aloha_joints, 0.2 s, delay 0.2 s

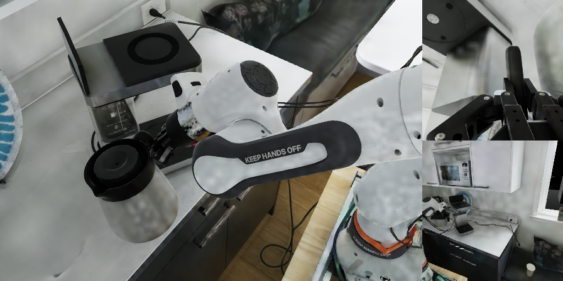R joints -21 -31 50 -156 52 169 -32, 485 160 387, 62 10 -78, -24 97 -6, 18. Camera 96 567 1057, 33 -56 -76, -86 -51 0
[-0.372, -0.546, 0.868, -2.721, 0.903, 2.947, -0.555, 0.20]

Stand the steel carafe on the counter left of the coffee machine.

[-0.807, -0.656, 1.260, -2.459, 0.695, 2.782, -0.038, 0.00]
